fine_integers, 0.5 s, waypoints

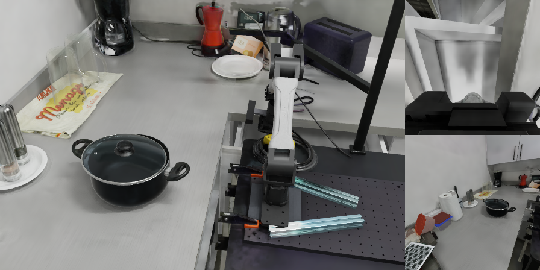R -21 -476 -37, 5 -33 -94, -3 -94 33, 37. Camera 57 845 884, 14 -80 -58, -99 -17 0
-2095,-47557,-3680,28017,-360,768,3698

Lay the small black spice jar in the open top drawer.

-3018,-49477,-11801,27508,277,910,0
